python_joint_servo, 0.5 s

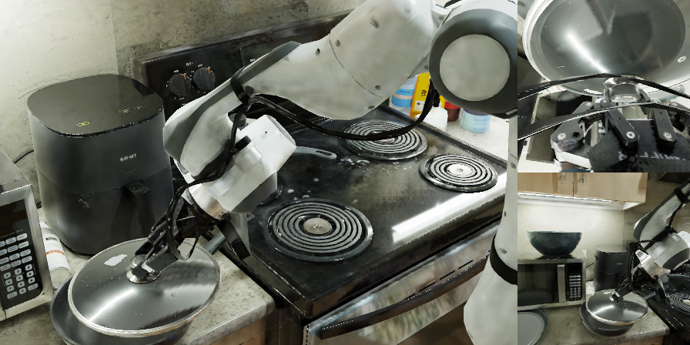R joints -11 9 28 -131 86 163 -108, 596 187 101, 48 51 -72, -71 70 2, 47. Camera -144 716 791, 58 -65 -50, -75 -67 0
arm.servo_j([-0.192, 0.163, 0.493, -2.284, 1.503, 2.845, -1.890])
arm.gripper.move(0.047)

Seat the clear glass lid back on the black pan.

arm.servo_j([-0.179, 0.271, 0.497, -2.165, 1.593, 2.878, -1.997])
arm.gripper.move(0.007)
